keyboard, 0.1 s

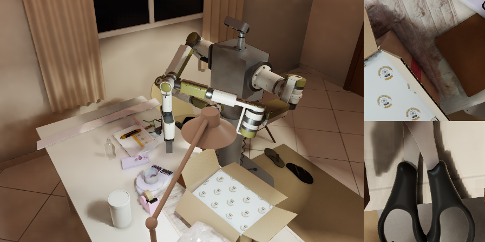R 149 1274 1508, 0 100 0, -42 0 91, 63. L -63 950 1200, 0 100 0, -16 0 99, 83. Camera 1292, 0 56 83, 100 0 0

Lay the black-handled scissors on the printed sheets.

R> f1 s1
